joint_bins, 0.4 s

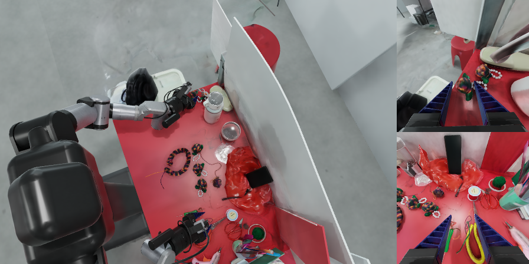R joints 7 -52 29 -128 3 47 -39, 355 -246 105, 76 10 -64, 14 -99 0, 58. L joints -25 28 -28 -67 -25 47 7, 523 363 22, 73 40 -56, 48 -88 0, 54. Camera 366 -113 1284, 8 21 -97, 93 -36 0

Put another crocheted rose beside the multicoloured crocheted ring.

128 128 128 128 128 128 128 142 128 128 128 127 128 128 129 87
